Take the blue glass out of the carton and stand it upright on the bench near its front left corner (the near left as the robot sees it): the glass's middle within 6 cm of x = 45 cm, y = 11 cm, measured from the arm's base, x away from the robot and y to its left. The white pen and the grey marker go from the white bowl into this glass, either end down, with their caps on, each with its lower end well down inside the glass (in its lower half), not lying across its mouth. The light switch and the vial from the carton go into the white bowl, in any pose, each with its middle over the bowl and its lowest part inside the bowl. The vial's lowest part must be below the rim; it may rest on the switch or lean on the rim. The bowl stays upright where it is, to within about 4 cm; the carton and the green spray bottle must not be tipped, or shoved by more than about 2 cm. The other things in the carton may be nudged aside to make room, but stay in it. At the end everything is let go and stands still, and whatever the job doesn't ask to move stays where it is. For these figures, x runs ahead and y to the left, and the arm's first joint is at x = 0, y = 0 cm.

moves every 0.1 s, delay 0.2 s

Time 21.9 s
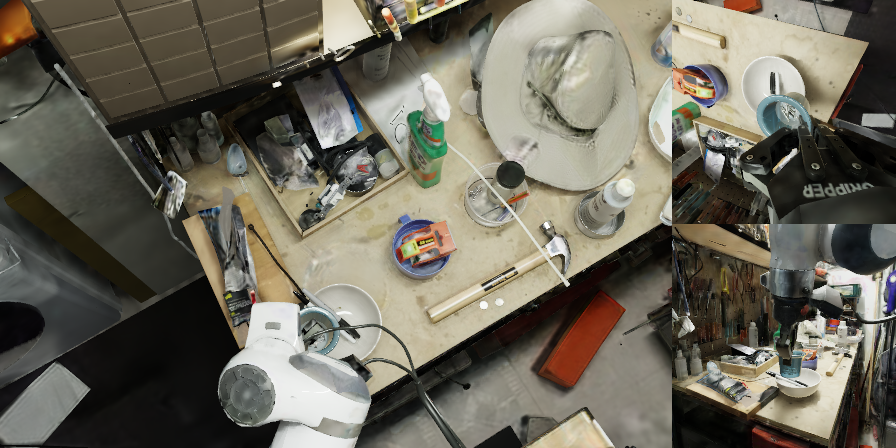C573 R487789282512595529430529434008e565672202

R501492469503497497491
R502497468503497497491
R503503469504497496491
R502508465504496496491
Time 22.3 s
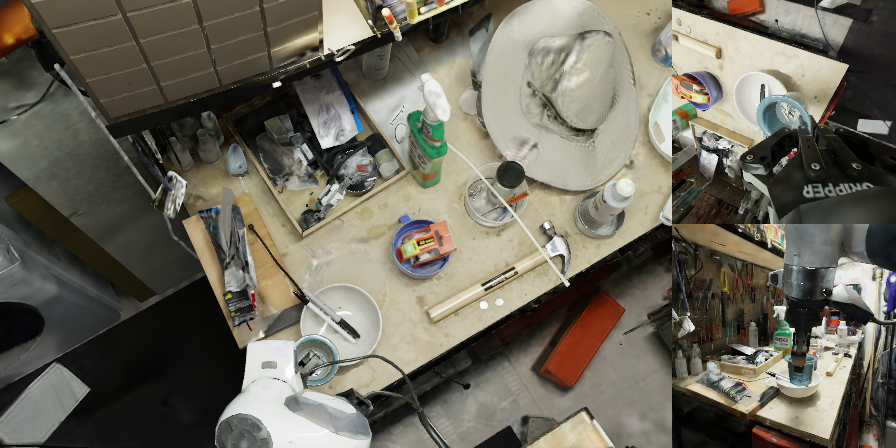C573 R487790270513594531434532432008e568671196

R501519473503497497491
R499525484502498499491
R496527496
R493525501
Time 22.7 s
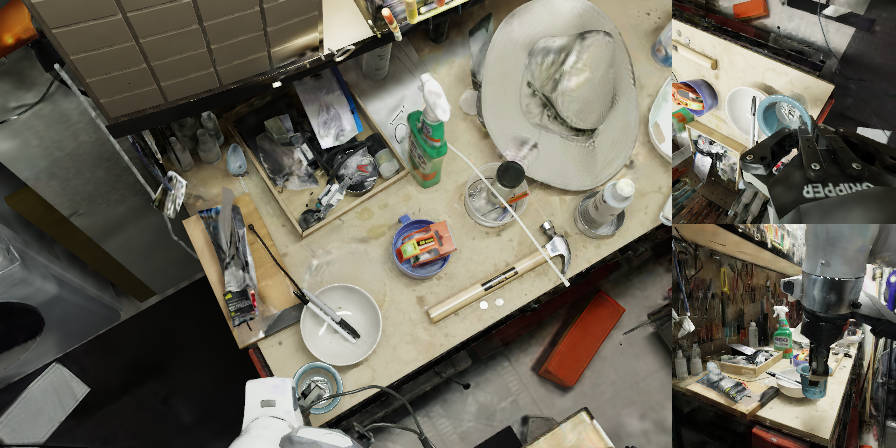C573 R489795260516593534438536430008e569671193

R490523504
R489519506
R488515507
R488512507
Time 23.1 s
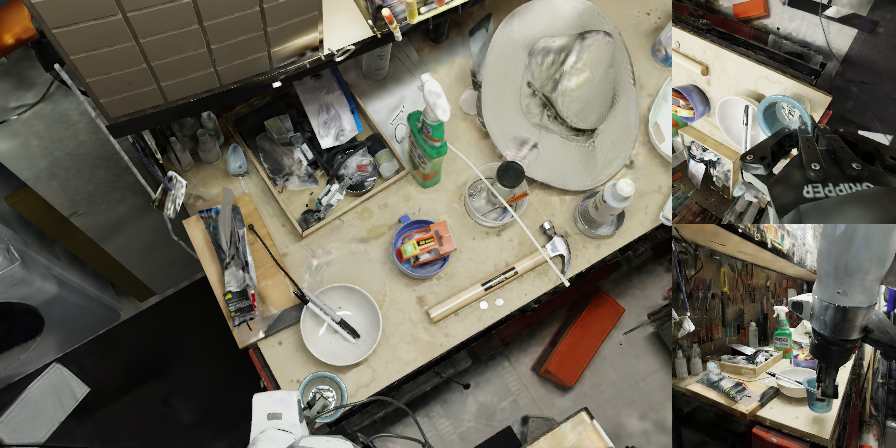C573 R491803258516592535439537430008e567672196

R488508507
R488507507
R488507507
R488507507
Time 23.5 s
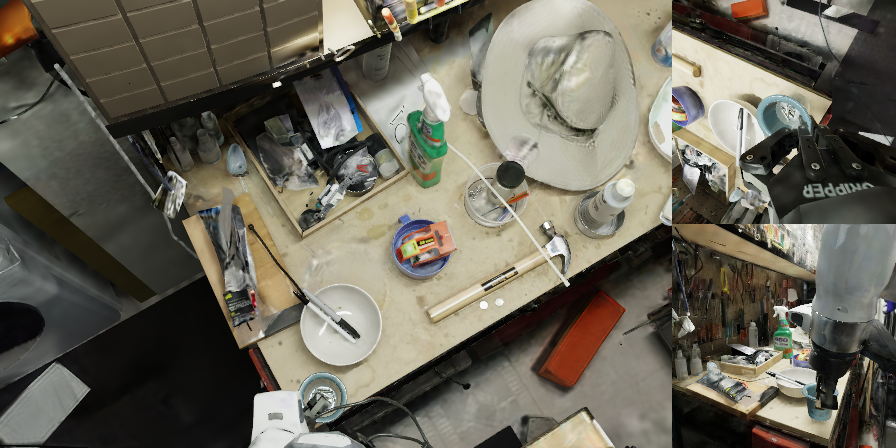C573 R491807258516593534439537430008e565672198

R489507507
R489505507
R489503506
R489503506
